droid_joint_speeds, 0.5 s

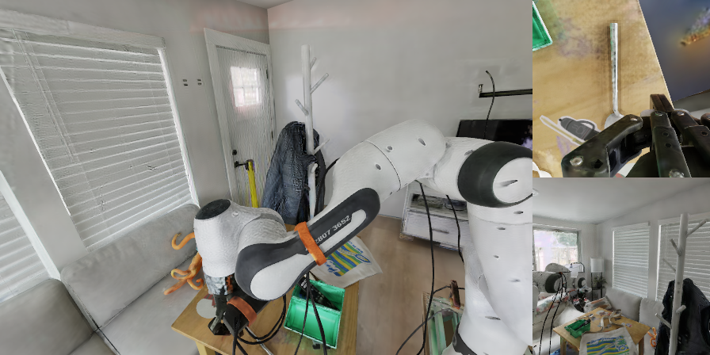R joints 11 16 23 -103 -7 117 50, 527 335 75, -1 0 -100, 21 98 0, 3. Camera 242 572 604, 52 -78 -35, -85 -53 -9

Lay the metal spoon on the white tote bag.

[-0.09, -0.07, 0.00, -0.28, 0.02, 0.21, -0.07, 0.68]
